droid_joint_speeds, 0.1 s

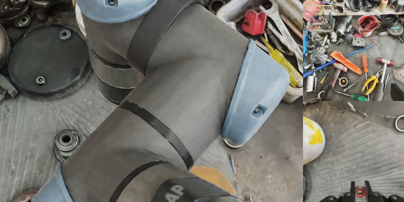R joints -57 -109 -105 -55 90 100, 547 -111 80, 0 0 -100, -92 -38 0, 18. L joints -44 -52 -110 -87 69 41, 372 359 427, 49 -1 -87, 0 -100 1, 88. Camera 283 -62 771, 37 -10 -92, -28 -96 -1

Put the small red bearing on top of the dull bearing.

[0.12, -0.19, 0.12, 0.07, 0.00, 0.12, 1.00, 0.00, 0.00, 0.00, 0.00, 0.00, 0.00, 0.00]
